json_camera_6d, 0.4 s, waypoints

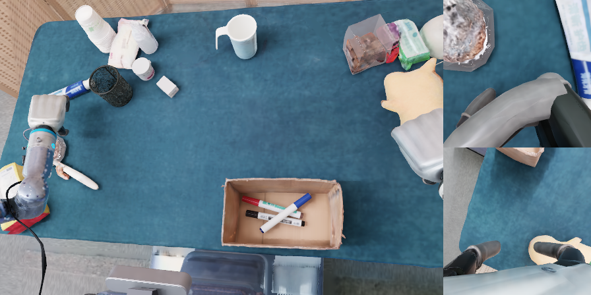R 337 22 587, 22 37 90, -34 -84 43, 43, tips -14 94 121, -31 131 144, -34 76 91, -46 75 79, -60 76 58. L -442 -78 959, 6 18 98, -5 -98 18, 51, tips 4 90 122, 20 138 140, 25 79 87, 42 76 78, 55 79 64. Camera 859, -18 -28 -94
{"right": {"position": [0.337, 0.022, 0.587], "rotation": [-0.915, 0.400, 0.055, -0.341, -0.839, 0.425], "gripper": 0.043, "thumb": [-0.014, 0.094, 0.121], "index": [-0.031, 0.131, 0.144], "middle": [-0.034, 0.076, 0.091], "ring": [-0.046, 0.075, 0.079], "little": [-0.060, 0.076, 0.058]}, "left": {"position": [-0.442, -0.078, 0.959], "rotation": [-0.997, 0.059, 0.054, -0.048, -0.982, 0.184], "gripper": 0.051, "thumb": [0.004, 0.090, 0.122], "index": [0.020, 0.138, 0.140], "middle": [0.025, 0.079, 0.087], "ring": [0.042, 0.076, 0.078], "little": [0.055, 0.079, 0.064]}}

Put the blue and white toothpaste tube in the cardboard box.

{"right": {"position": [0.337, 0.022, 0.587], "rotation": [-0.915, 0.399, 0.054, -0.341, -0.839, 0.425], "gripper": 0.048, "thumb": [-0.014, 0.094, 0.120], "index": [-0.031, 0.131, 0.144], "middle": [-0.034, 0.076, 0.091], "ring": [-0.046, 0.075, 0.079], "little": [-0.060, 0.076, 0.058]}, "left": {"position": [-0.481, -0.174, 0.998], "rotation": [-0.903, 0.374, 0.212, -0.323, -0.916, 0.239], "gripper": 0.066, "thumb": [0.004, 0.088, 0.125], "index": [0.019, 0.142, 0.140], "middle": [0.025, 0.079, 0.087], "ring": [0.042, 0.076, 0.078], "little": [0.055, 0.079, 0.064]}}
